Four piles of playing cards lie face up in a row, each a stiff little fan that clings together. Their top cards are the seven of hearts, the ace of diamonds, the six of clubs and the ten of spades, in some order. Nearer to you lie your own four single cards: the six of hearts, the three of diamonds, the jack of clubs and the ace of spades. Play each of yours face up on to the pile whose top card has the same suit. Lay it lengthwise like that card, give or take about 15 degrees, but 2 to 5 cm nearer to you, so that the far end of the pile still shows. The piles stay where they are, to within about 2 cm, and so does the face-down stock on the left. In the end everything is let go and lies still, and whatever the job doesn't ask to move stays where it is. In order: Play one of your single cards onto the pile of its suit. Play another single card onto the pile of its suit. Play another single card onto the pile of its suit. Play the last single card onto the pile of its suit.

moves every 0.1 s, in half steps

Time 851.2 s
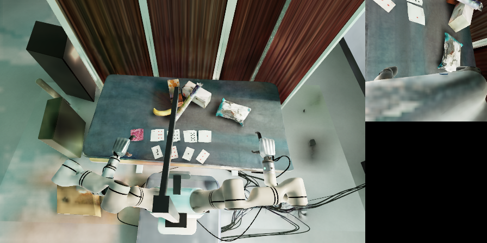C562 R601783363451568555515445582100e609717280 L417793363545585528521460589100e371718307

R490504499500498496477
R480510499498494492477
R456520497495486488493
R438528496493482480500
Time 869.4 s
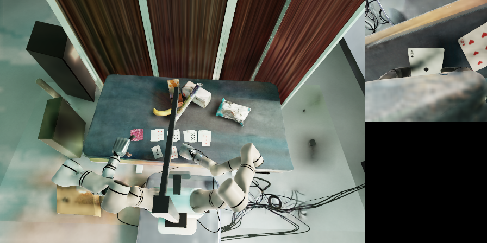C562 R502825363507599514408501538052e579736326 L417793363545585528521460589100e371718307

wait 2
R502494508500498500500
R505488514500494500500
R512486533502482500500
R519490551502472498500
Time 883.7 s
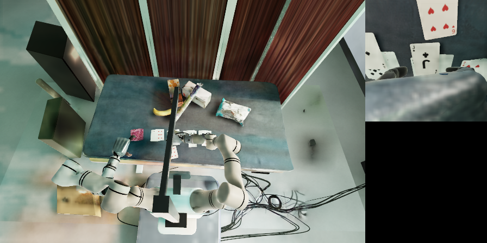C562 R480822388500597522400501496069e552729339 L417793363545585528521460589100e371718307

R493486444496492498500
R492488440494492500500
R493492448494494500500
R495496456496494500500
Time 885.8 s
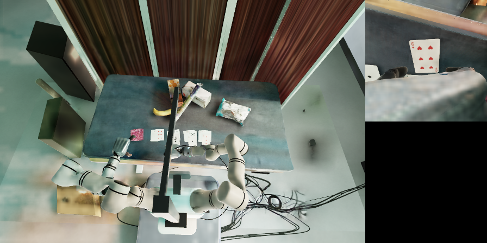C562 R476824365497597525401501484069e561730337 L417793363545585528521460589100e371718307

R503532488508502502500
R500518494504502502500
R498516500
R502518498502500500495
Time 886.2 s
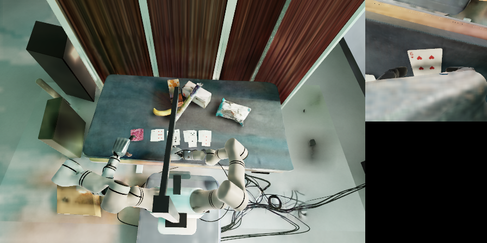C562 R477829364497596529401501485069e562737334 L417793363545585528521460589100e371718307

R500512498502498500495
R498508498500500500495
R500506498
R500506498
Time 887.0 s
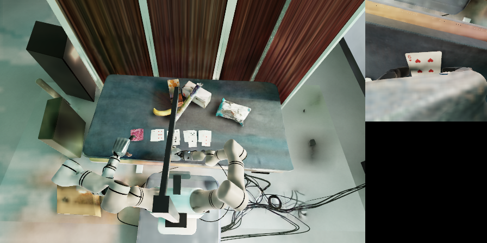C562 R476830364496596529401500485057e561738334 L417793363545585528521460589100e371718307

R504504498500500500495
R504504498500500498495
R504504498500498498495
R504504500500498498495
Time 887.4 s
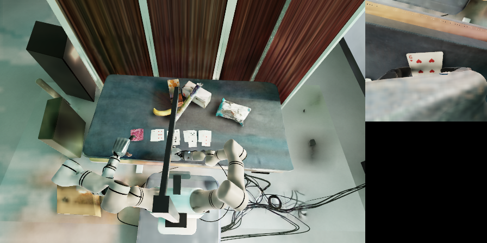C562 R476830364496596529401500485052e561739334 L417793363545585528521460589100e371718307

R504504500500498498495
R504504498500500498495
R502502498500500500508
R502496500
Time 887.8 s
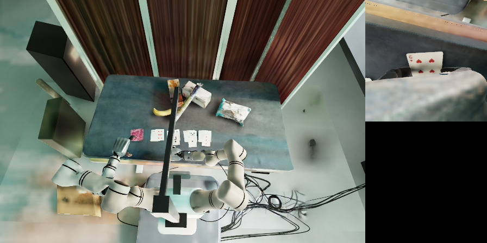C562 R476830364496596529401500485052e561738334 L417793363545585528521460589100e371718307

R502488500
R500474500
R496462502
R492470506
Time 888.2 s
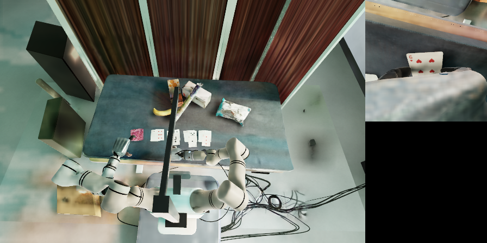C562 R478827363497596528401501485052e563735335 L417793363545585528521460589100e371718307

R494484506
R494490502
R492490502
R492492504
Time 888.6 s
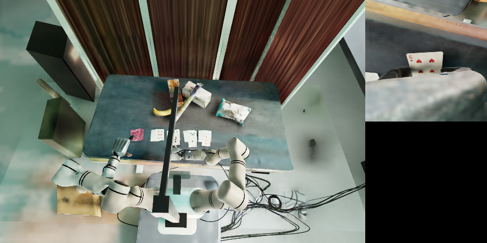C562 R478826363497596528401501485052e564735335 L417793363545585528521460589100e371718307

R492492504
R494492502
R496494500
hold
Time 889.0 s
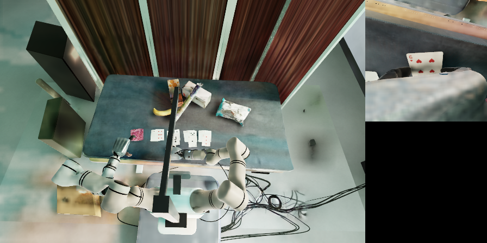C562 R477826364496596529401501485052e563735335 L417793363545585528521460589100e371718307

hold
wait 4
R492494506500502498500
R485488515
R468488532500506498500
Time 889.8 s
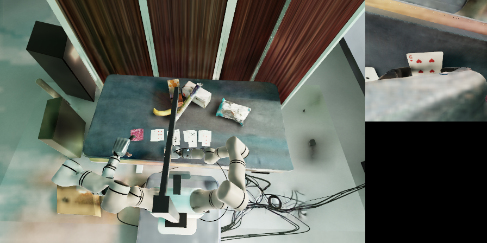C562 R474824366497596529401501486052e562734336 L417793363545585528521460589100e371718307

R457492547502510496500
R458494537500510498500
R458502535498508498500
R455506545500510496500
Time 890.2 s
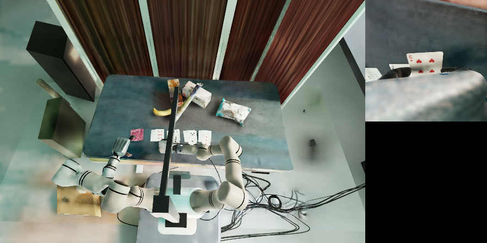C562 R467823374500596529400502493052e555734337 L417793363545585528521460589100e371718307

R447502547502510496500
R448512543500510496500
R452518543500508496500
R456518537500506496500
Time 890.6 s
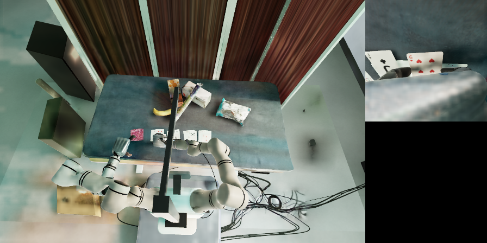C562 R456825386505596528400505502052e539737336 L417793363545585528521460589100e371718307

R471510518
R481514509504500498500
R487524511
R490518505
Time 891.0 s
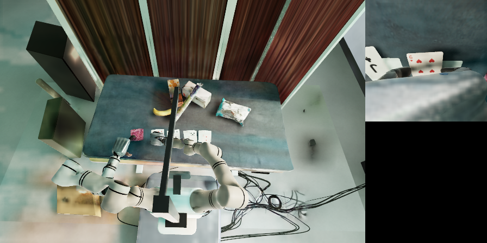C562 R452827389506595529400505504052e531739334 L417793363545585528521460589100e371718307

R494510498
R498508498
R502506498500500498515
R502504496500500498515
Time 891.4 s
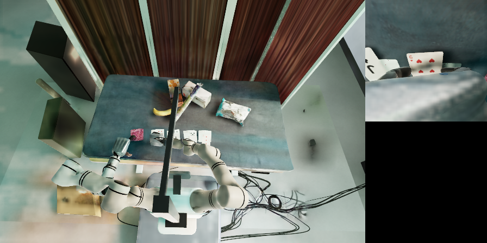C562 R452828389506595530400506503053e529740333 L417793363545585528521460589100e371718307

R502502500498500500505
hold
hold
R498502496
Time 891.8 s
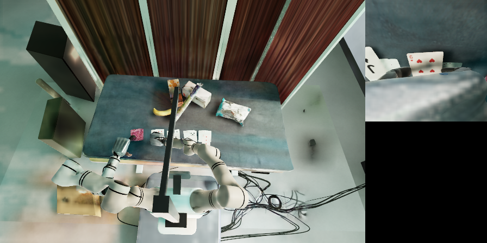C562 R452828389506595529400506503053e529740333 L417793363545585528521460589100e371718307

R500494496500500500520
R500486498500500500520
R502472504498504500512
R504460508500504500505
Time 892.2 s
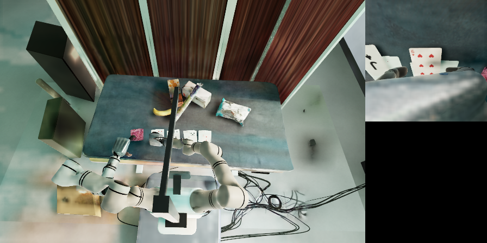C562 R451825388507595530400507502068e531738334 L417793363545585528521460589100e371718307

R504474506
R506494508
R506502504
R504502502
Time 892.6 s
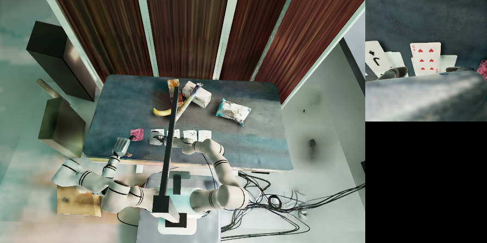C562 R451822389506595530400506503069e533735336 L417793363545585528521460589100e371718307

R504502502
R504502502
hold
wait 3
R508494498
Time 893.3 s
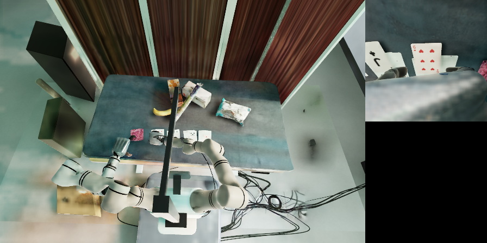C562 R452822388507595530400506503069e535736336 L417793363545585528521460589100e371718307

R514488491498502500500
R533482474494506502500
R548482461492508504500
R538492472488510505500
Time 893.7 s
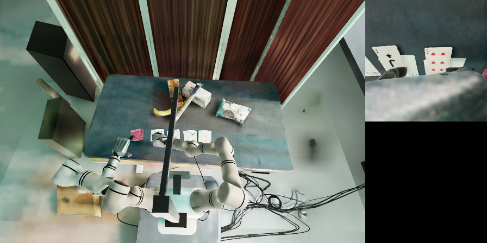C562 R459819384507595529400506505069e548737336 L417793363545585528521460589100e371718307

R540494470486512505500
R546488459492510504500
R552494461490510505500
R552492465494508502500
